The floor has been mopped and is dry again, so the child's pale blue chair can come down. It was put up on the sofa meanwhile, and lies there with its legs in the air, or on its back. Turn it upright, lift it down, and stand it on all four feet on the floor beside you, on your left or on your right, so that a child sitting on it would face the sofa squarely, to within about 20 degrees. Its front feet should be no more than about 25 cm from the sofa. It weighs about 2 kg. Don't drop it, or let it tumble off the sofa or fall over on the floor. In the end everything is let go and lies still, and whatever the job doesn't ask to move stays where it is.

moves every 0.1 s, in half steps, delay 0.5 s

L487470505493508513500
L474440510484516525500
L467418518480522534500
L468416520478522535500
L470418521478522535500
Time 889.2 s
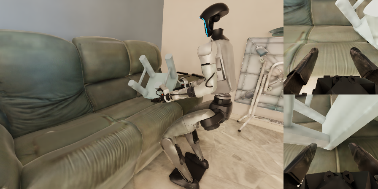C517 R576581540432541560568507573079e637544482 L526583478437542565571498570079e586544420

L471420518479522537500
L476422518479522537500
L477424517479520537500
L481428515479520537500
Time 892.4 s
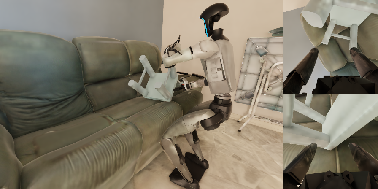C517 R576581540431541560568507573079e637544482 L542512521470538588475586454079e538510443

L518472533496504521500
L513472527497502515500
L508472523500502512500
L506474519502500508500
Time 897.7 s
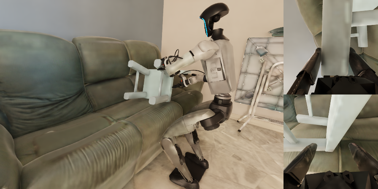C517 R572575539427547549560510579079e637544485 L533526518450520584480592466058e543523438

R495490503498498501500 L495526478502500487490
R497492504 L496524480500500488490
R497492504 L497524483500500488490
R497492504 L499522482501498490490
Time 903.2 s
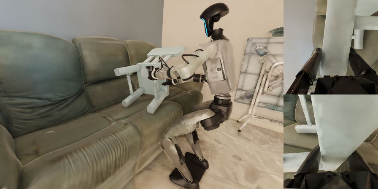C517 R546564536428532561554472579047e619543488 L508535484448505585521597507060e550520404

R445422459533480502490 L456526433515470482490
R449428453536482503490 L462536432515472482490
R451430445539482504490 L466546430514472481490
R454434446537482505490 L466542430514474481490
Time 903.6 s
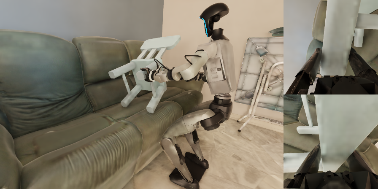C517 R538555532425529559545456578047e615542490 L501537475438503579531593521060e553521402

R455442440537484505490 L470552430514476481518
R459450434537486505490 L474562432513480479518
R458454429539486504490 L475568429513480479514
R458462425535486501490 L479568420509480479500
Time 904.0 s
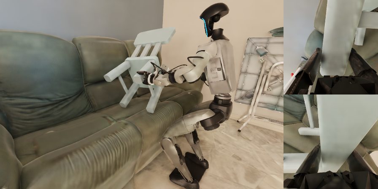C517 R530548524420523555533441574048e610540491 L495541464428501569537585538061e556523401

R461472426533488498490 L487570418508482477500
R462478427532490496490 L492572420507484476500
R463486429531490494490 L507566418507488476500
R465496433528494493490 L520560416507490476500
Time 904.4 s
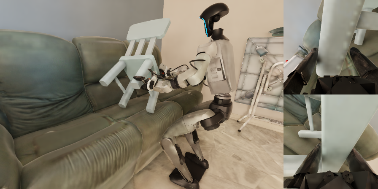C517 R524542516416516551527430566048e606538490 L492548456422501562542575552078e559526401

R472502445525496491490 L522544428505494481500
R486506471517500493490 L522508433504496491500
R500508496509504495490 L525472443504500503500
R506508510505506497490 L512462464502500508500
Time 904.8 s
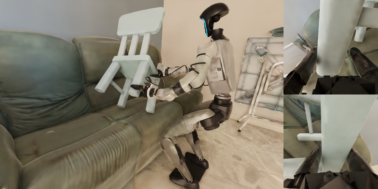C517 R517537503412508547522419554047e600535486 L490557444416504555544563564079e561529402

R508508518505508497490 L485440465501482511500
R508508518505508497490 L476424461501468511500
R508508518505508497490 L476432465500470509500
R507508517503506498490 L472424470503468510500
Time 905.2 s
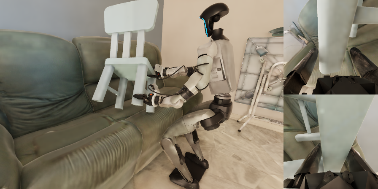C517 R511536492409505541517413547047e595531482 L497565432417513554551554566079e566530400

R508508514503506498490 L471416468501468511500
R506508510503506496490 L475420468499468510500
R505508509 L476416472500470509500
R503508505 L476416472498472508500
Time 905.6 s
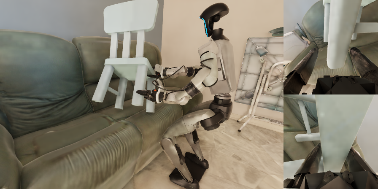C517 R511536492409504542517413546047e595531482 L500556428414509550547554570079e570524393

R503506501 L477418476498474508500
R503508501 L480442481498480508500
R504508503 L481450483498482508500
R503506501 L482454480496484509500
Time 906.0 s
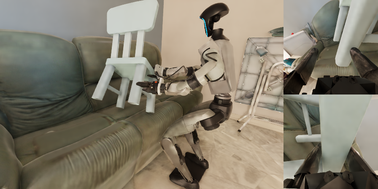C517 R512536494410504544518412545047e595531482 L498544425407505537534553578079e572517388

R503506501 L483454482495484507500
R504508503 L483458482495486507500
R504506503 L485462485495488507500
R503506501 L486466483495488507500
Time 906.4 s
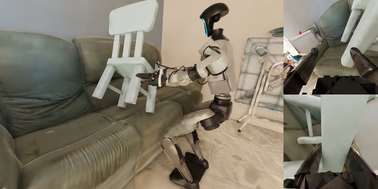C517 R512536494410504544518412545047e595531482 L497534423404503528525551582079e572510385

R503506501 L487468484494488506500
R503506501 L487470484494488506500
R503506501 L487470484494488506500
R503506501 L487474484493490508500
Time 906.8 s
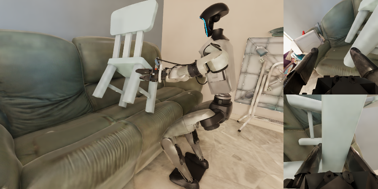C517 R512536494410504544518413545046e595531482 L496529422403502523521551584079e572508385

R503506501 L488480486492492507500
R503506501 L489484488492492507500
R503506501 L489486488494494506500
R503506501 L489488488494494506500
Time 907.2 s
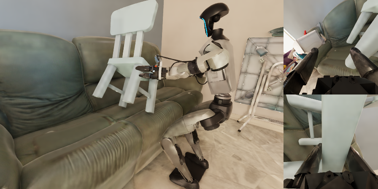C517 R512536494410504544519413545046e595531482 L495525422402502520518550584079e572506384

R503506501 L488488486494494506500
R503506501 L490492487494494506500
R503506501 L495494491497496504500
R503506501 L498496497
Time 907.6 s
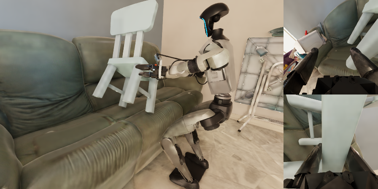C517 R512536494410504544519413545046e595531482 L495524422402502519517551584079e572505384

R503506501
R503506501
R503506501
R503506501
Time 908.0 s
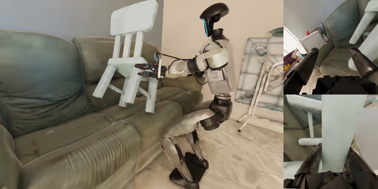C517 R512536494410504544518413545046e595531482 L494523420401500516514552584079e572505384

R503506501
R503506501 L500498504e498502501
R503506501 L498492513499504503500e498506501
R503506501 L495486524500510504500e496512505
R503506501 L493478536499516507500e494518506
R503506501 L493472545500518509500e493524508
R503506501 L492464552500522512500e491530512
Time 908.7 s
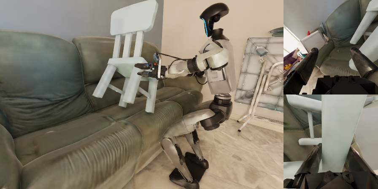C517 R512536494410504544518413545046e595531482 L494523420401500516513553584079e572505384

R503506501 L494458558499524514500e487536514
R503506501 L494450563496526518500e484540520
R503506501 L495444565495526519500e480542525
R503506501 L498440563495526519500e475542530
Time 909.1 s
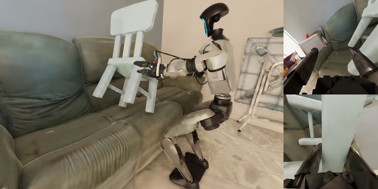C517 R512536494410504544518413545046e595531482 L493519425403496522517553583079e571508385

R503506501 L499436560495522519500e472542536
R503506501 L501432556493520520500e469542543
R503506501 L501430552493518520500e464540550
R503506501 L502430545494516517500e461534554
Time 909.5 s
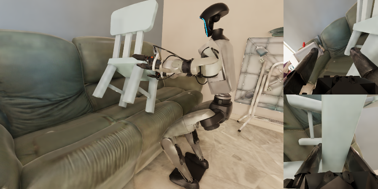C517 R512536494410504544518413545046e595531482 L491511436408486536524554581079e568514388

R503506501 L502432537496514514500e458528560
R503506501 L503432530497512511500e458522564
R503506501 L506432527500512509500e457516572
R503506501 L508434523503510505500e457508574
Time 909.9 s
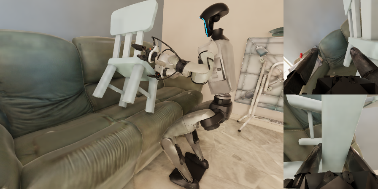C517 R512536494410504544518413545046e595531482 L490498446416475549527558576079e562522395

R503506501 L511438519505512502500e459500578
R503506501 L514440517506514499500e459490578
R503506501 L516444516508516498500e463482578
R503506501 L520448516511518496500e467476576
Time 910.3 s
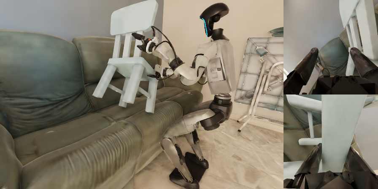C517 R512536494410504544518413545046e595531482 L490484453424467556528561574079e554527407

R503506501 L524450519513522495500e471470576
R503506501 L530452520513524495500e475464571
R503506501 L533454523511526496500e480458566
R503506501 L537458525511528496500e483456560
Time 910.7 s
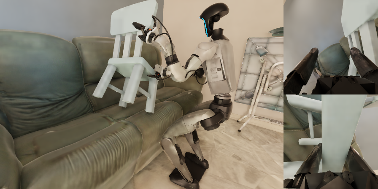C517 R512536494410504544518413545046e595531482 L492471455429461559532556576079e547527421

R503506501 L540458526511530496500e489456554
R503506501 L541462528509530500500e492458548
R503506501 L541464528507528501500e495460541
R503506501 L539470529505526502500e497464536
